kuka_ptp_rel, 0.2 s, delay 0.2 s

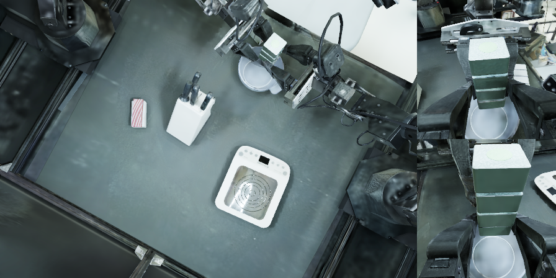R joints 32 19 32 62 -50 -36, -140 25 123, 20 94 -29, 98 -21 0, 38. L joints -23 2 52 -19 -40 12, -136 39 151, -19 -94 -28, -98 20 1, 37. Camera 148 22 784, -7 -4 -100, -47 88 0

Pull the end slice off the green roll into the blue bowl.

R: PTP_REL {A1 0.01, A2 1.11, A3 0.13, A4 -0.94, A5 -0.66, A6 1.46}
R: GRIP(22.4)
L: GRIP(21.8)
